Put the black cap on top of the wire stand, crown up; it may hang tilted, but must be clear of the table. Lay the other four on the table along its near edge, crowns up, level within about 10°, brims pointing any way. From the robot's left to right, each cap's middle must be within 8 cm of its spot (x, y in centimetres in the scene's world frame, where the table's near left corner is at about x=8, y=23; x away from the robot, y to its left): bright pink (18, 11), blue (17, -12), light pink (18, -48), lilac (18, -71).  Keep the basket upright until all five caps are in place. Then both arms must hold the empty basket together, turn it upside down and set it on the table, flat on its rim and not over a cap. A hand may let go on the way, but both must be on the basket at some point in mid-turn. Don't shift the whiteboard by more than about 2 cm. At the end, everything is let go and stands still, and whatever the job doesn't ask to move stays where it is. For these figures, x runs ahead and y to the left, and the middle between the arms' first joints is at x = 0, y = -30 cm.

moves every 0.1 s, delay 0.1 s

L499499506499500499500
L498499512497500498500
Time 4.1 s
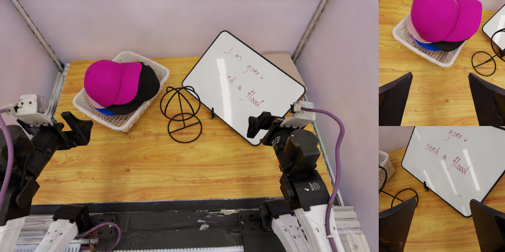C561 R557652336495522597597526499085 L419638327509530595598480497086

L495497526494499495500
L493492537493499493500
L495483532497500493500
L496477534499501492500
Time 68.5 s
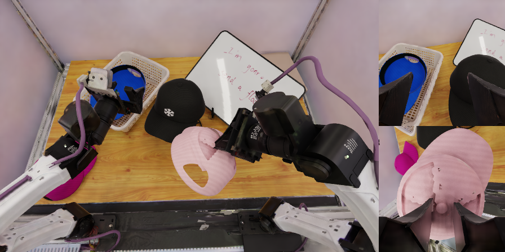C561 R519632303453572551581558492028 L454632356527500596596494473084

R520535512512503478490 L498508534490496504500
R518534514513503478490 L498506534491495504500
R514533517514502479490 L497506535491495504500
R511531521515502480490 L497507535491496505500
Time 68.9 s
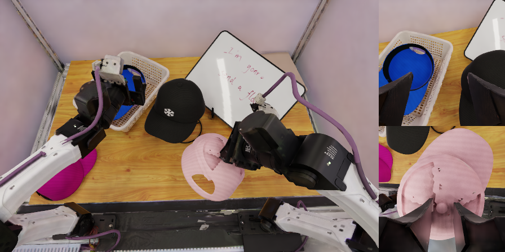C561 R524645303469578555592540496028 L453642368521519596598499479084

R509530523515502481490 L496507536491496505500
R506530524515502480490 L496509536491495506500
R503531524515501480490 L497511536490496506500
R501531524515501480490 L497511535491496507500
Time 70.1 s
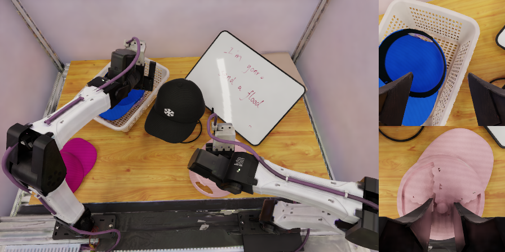C561 R522680312501573568600497501028 L452664389507553584598512485084

R504513512510500494490 L495480509505497499500
R505509510509500494490 L496479510506497499500
R506507509508500494490 L496479510506497499500
R506505509508500494490 L496479510506497499500
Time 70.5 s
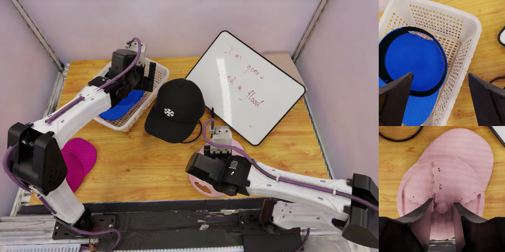C561 R521685312502572569600497501028 L452664389506554584598512485084

R507506508508500494490 L497481509506497498500
R508507507508500494490 L498488506504498499500
R508505507507500494490 L499495503
R507505507507500494490 L501496502
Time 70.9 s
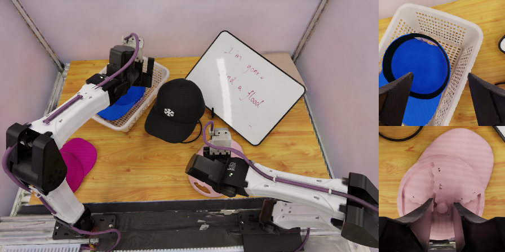C561 R521688313502571570600497501027 L450660391504551586598513488084

R507506507507500494490 L502496502
R507505506506500494490 L502496502
R507503505506500494490 L502497501
R508501505505499494490 L501498501
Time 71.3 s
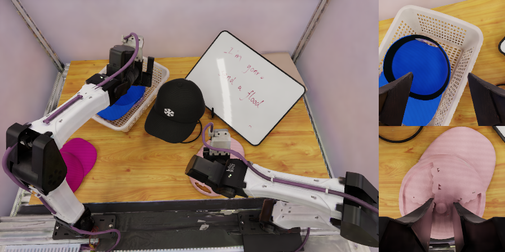C561 R521689313502570571600497501026 L450659392504550587599513488084

R508501504505499494490
R508501504505499494490
R508501504505500494490
R508500504504500494490
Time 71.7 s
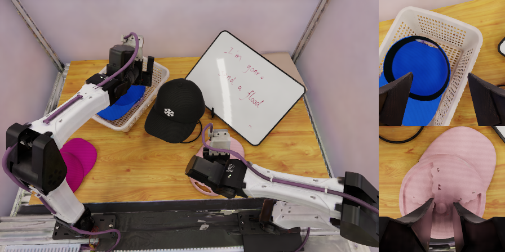C561 R521689314502570572600497501026 L450659392504549587599512488084

R507499503503500495490
R506499503503500496490
R504498502502500497490
R503499501
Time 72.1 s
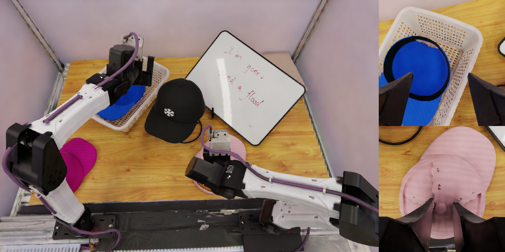C561 R522689314504568573600494501026 L451659392504549587599512488084

R503499501
R502500500
hold
hold
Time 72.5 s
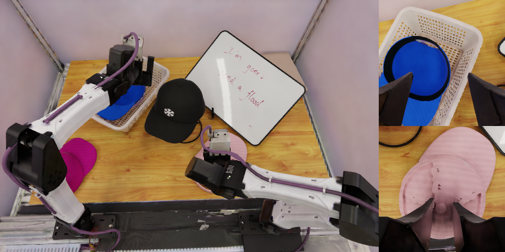C561 R523689315505567575600492501026 L451659392504549587599512488084

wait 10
L501502502499498500479
L501504504498496500479
R501501499499500500508 L503510509495491499463
L502520511491486500477
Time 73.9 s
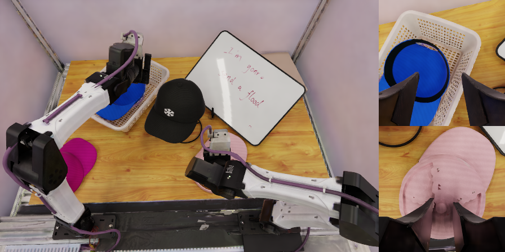C561 R523689315505567575600492501026 L451656394504548588599511490057

R500498499500500500521 L502531513487480500479
R498495500500500501521 L500538512485476500493
R496485501500500502535 L500542509485475501495
R494474502501500504520 L499544504486476501500
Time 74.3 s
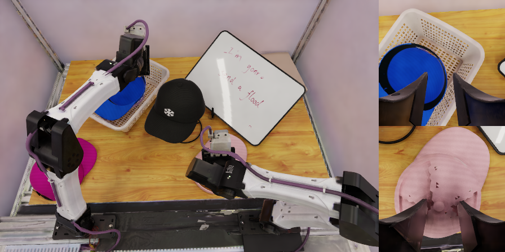C561 R525689314508568573599487501051 L452662403490555583599507507037

R490463504502499506528 L497543499488481502500
R488460504502499507515 L494540495490485503500
R489462504502499507510 L494533493492489503500
R491472503501499506500 L495523494495492503500
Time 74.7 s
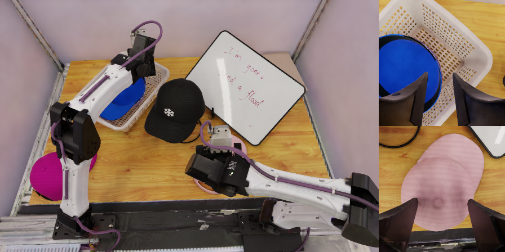C561 R524680314506567574599489502079 L452672405480562576598507521036

R490477503501499506506 L497519495497495503500
R489479502501498508506 L497517496498496503500
R487478503501498509505 L498519496498497503500
R486479504501498510500 L498521497498497503500
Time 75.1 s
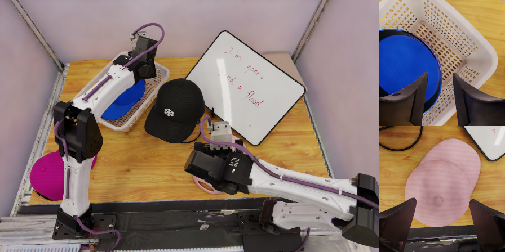C561 R524677314506567574599488503084 L452674405479562575597506523036

R485480504501498510500 L498523497497497504500
R486483503501498509500 L497525495497497504500
R484484503501497510500 L497527495496497504500
R483484503501497511500 L497526495497497504500
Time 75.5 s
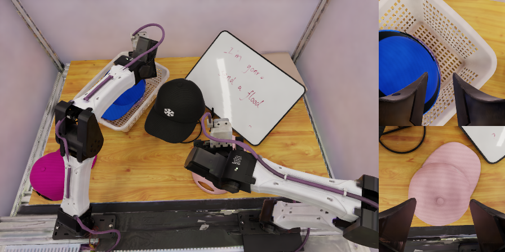C561 R523674315504567574599489504084 L452675406479562575597506523036

R482484504501497512500 L497524495497497504500
R482484504501498512500 L497524494497498504500
R483486504501498511500 L497523494496498504500
R483487504502498511500 L497522493496498505500
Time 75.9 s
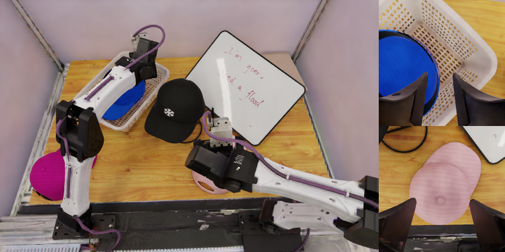C561 R522673315503568573599490506084 L453676406479562576597505523036

R484487504502499511500 L497520493496498505500
R484487504502499511500 L497519493496498504500
R485488504502499510500 L496517494497498504500
R489491503501500507500 L498514494497498503500
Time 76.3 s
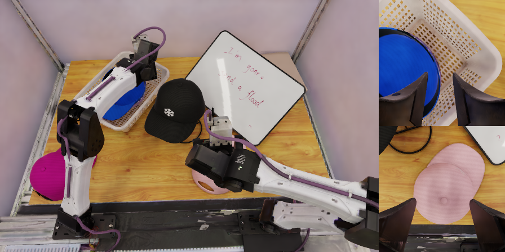C561 R520671315499567574600494507084 L452678406477562575597507524036

R494496502501500504500 L500507496
R498500501 L501501498
L501498499
R501502499 L500497499
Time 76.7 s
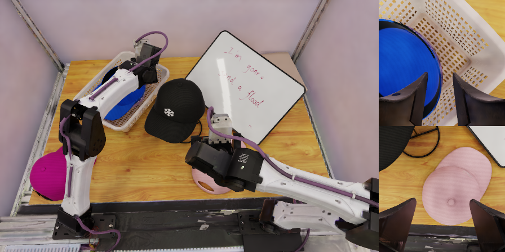C561 R518669316495566575600500507084 L452682405474563573596510525036

R502503499 L499497499
R502503499 L500497499
R502503499 L500497499
R502503499 L500497500
R502503499 L500497500
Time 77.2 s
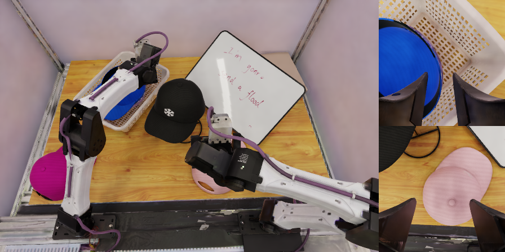C561 R518669316495566575600500507084 L451682405474564572596511525036

R503503499 L500496501
R503503500 L501496501
R503502500 L501496501
R503502500 L501496501
R502502499 L501496501
R502502499 L501496501
R502502499 L501496501
R502502500 L501496501
L501496501
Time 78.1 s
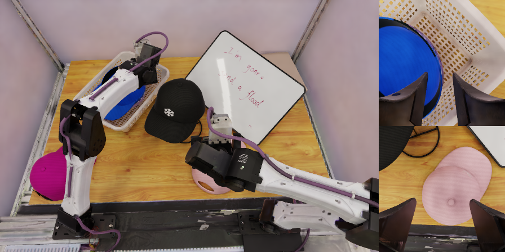C561 R518670316495567574600499507084 L451682404474564572596511525036

L501496501
L501496501
L500498501
hold
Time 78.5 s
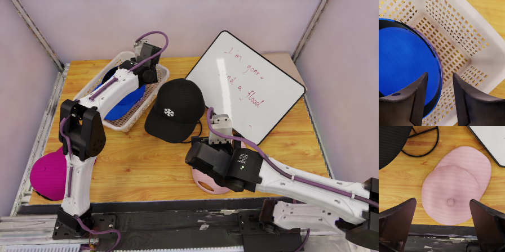C561 R518670316495567574600499507084 L451681405474564573596510525036

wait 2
L501498499
L501498499
L502497498
L502496498
L502496498
L502496498
L501496498501500500464
L501496499501500500464
L501497499501500500477
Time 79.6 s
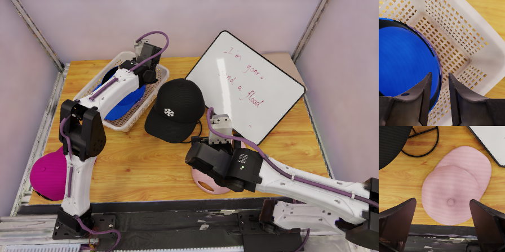C561 R518670316495567574600499507084 L452681404474564573596511525013

L501496499
L501497499
L501497500
hold
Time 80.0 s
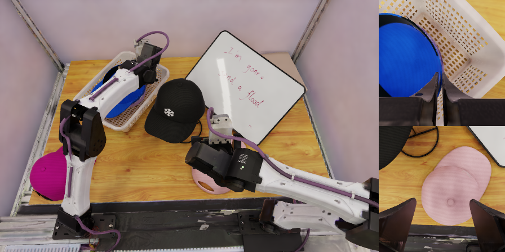C561 R518670316496567574600499507084 L452681404474563573596511525003

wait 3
R497497501500498502500 L501497500
R493494503500497504500 L500493500
R485486506500494508500 L501483499
R477479509500490513500 L501473499
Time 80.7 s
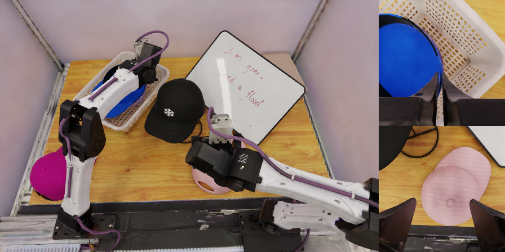C561 R518670316496566575600500506084 L452680404474563573596510525003

R466470512499484519500 L501455496502500497498
R456461514500480524500 L501441494504500494498
R453457514501479525500 L500441488504500491498
R452456512502478525500 L499442484505500490498
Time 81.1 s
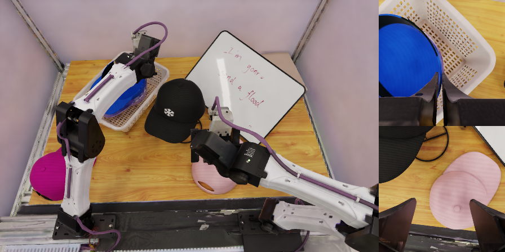C561 R514667320484567572599511512084 L453669404476562575596506526002

R454458509502478523500 L498446482506500488498
R456459508503478522500 L497452479506500487498
R457457508504479522500 L496460476505500486498
R457457509504479522500 L495468475504500486498
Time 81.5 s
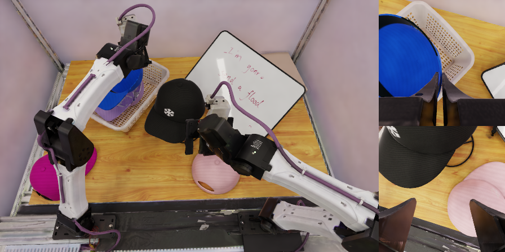C561 R506661323464565567593527523084 L453650398483557581596491526002

R464463506504482518500 L497483485502500490498
R465462507505482518500 L497485486502499489498
R464460507506481519500 L497485484503499487498
R463456509506480521500 L495484478503499485498
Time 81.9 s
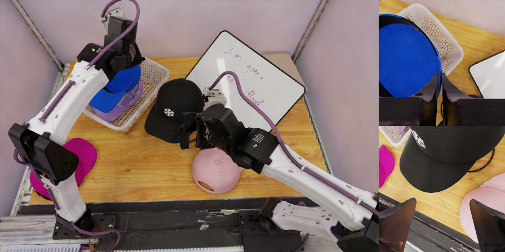C561 R500657326450561562587539532084 L452640391489554584594479526002

R463453511507480522500 L493476473506499483498
R462451509508478523500 L492469472509498481498
R464451508509479523500 L492472475509498481498
R465449508509478523500 L492477475508498481498
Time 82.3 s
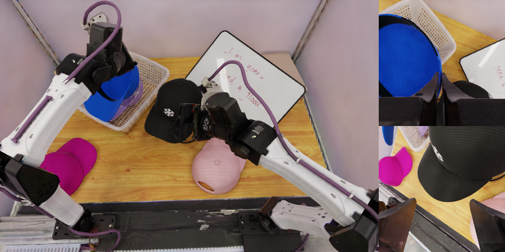C561 R495653330437554556577551538084 L450632379496550586589463525002

R466447507510478524500 L494482476507498481498
R468447507510478523500 L494489479505498483498
R469447506511478524500 L494488477506498482498
R470445505511477524500 L495487475507498481498
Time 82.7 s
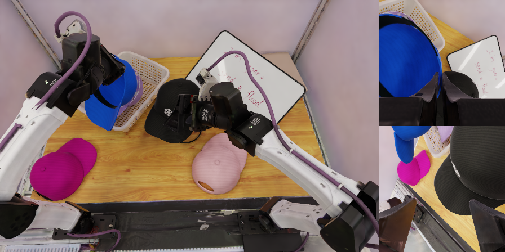C561 R488648334422542547562562548084 L447624366503542591580444523002

R473446503511479523500 L496490478507499482498
R475445503511478524500 L497487476508499481498
R477445502511477524500 L499486476508499480498
R480447501511478522500 L501490480506500483498
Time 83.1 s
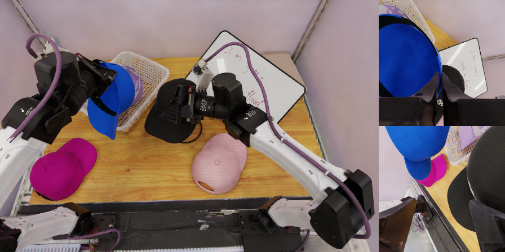C561 R483642338411528537545571554084 L444619354507532594568429519002

R481448501511477523500 L500489479507500482498
R483447498512475523500 L502489476508501481498
R486450497512478521500 L504495482506501484498
R488451496513476521500 L502491480507502482498
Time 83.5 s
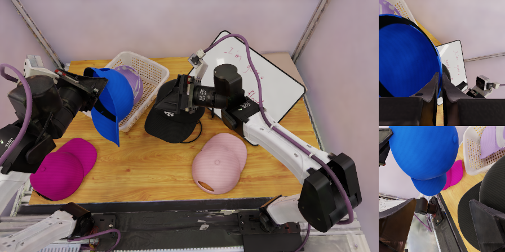C561 R479637342404513525526577559084 L442615342511522597554417512002

R489451494514475521500 L501488479508502480498
R492455493514478518500 L503494487505502485498
R494457493514476518500 L502492482506503483498
R495458491515475518500 L502489482507503481498
